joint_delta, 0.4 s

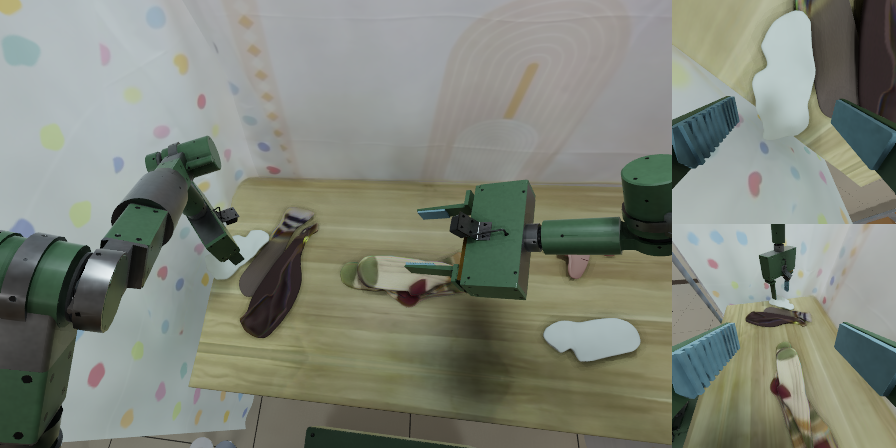R joints 46 88 -58 -91 60 -34 69, 473 -21 244, 14 85 -50, 99 -17 0, 86. L joints 147 -104 -67 -77 147 54 71, 520 374 65, 0 0 -100, -74 -67 0, 86. Camera 221 16 817, 42 15 -89, 11 -99 -12

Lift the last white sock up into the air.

L520501501500489483488499
